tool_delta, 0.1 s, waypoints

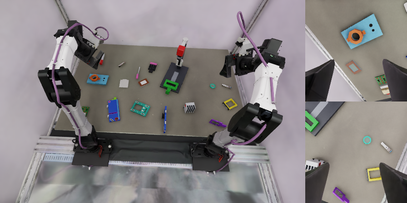R 395 611 523, -26 68 68, 95 4 31, 88. L -342 682 631, 11 90 42, 82 16 -55, 88. Camera 869, 1 87 49, 100 -2 0

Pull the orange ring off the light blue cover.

L494513535491487534500
